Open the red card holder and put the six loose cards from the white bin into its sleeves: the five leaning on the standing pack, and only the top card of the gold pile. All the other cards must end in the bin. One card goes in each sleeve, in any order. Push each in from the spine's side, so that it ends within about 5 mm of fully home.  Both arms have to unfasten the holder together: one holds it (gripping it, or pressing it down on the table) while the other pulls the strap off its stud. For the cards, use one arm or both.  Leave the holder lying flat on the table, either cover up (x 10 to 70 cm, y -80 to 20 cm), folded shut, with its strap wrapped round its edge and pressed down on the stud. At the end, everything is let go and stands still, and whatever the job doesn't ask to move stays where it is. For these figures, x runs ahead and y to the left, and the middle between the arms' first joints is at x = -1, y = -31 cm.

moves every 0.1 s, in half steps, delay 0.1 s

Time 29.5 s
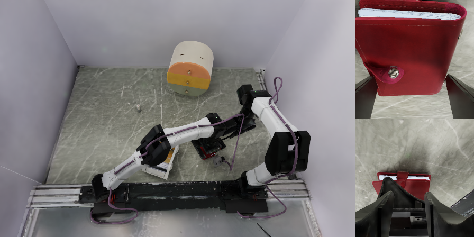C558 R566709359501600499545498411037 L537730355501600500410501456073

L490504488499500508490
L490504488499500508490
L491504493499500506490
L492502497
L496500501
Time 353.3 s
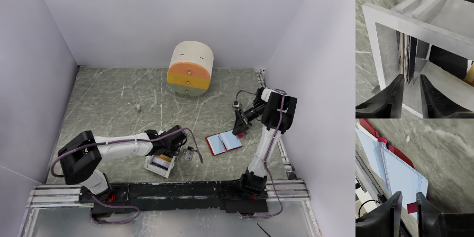C558 R578730371425561473557579520018 L495719354525586544473550418013

L488524488
L486524484
L488524484
L487524478
L485524476
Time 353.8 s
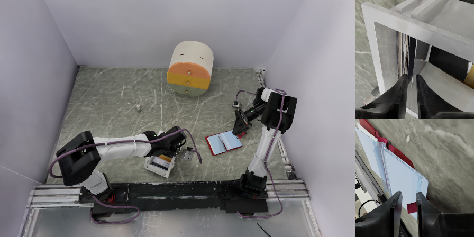C558 R578730371425561473558579520018 L494720353526586545474551418009

L485524478
L487522476
L488522474
L488522474
L487522478
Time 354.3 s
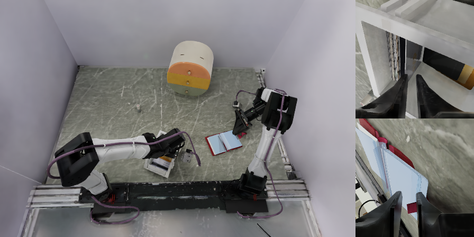C558 R578730371425561473558579520018 L494721351526586544473550418009

L486520484
L486520486
L486518488
L488518488
L489516490
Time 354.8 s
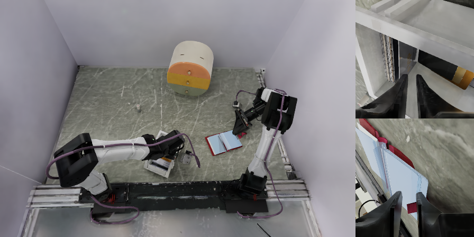C558 R578730371425561473557579520018 L493722350526586543472550418009

L493510493
L496504497
hold
hold
hold
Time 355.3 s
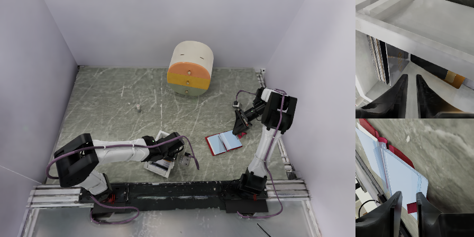C558 R578730371425561473557579520018 L492723349525587543472549418009

L501490504
L501480508
L504474515
L507468519
L512470526
L510478528
L507488523
L504500517
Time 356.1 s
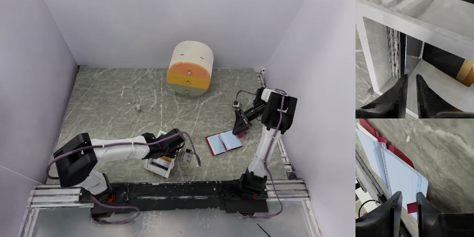C558 R578730371425561473557579520018 L493719352526585545474551418009

L503508510497504506500
L503514507497504506500
L503520507497504504500
L505516507497504504500
L505516507497504504500
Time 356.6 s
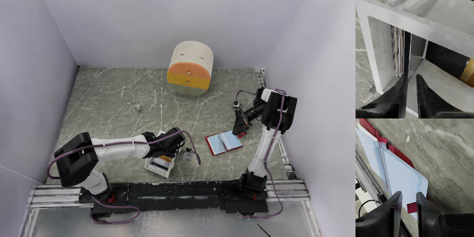C558 R578730371425561473557579520018 L494720352526585545474551418009

L501516504497504506500
L499514504497504506500
L499514504497504506500
L501514504495504503500
L499512504497504504500
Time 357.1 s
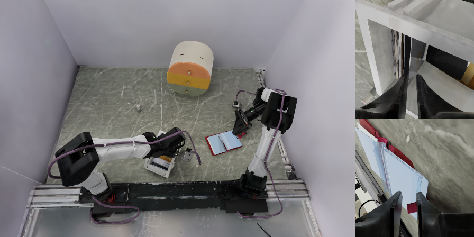C558 R578730371425561473557579520018 L494721353525586545473551418009

L501506504
L504500503
L504498501
hold
hold
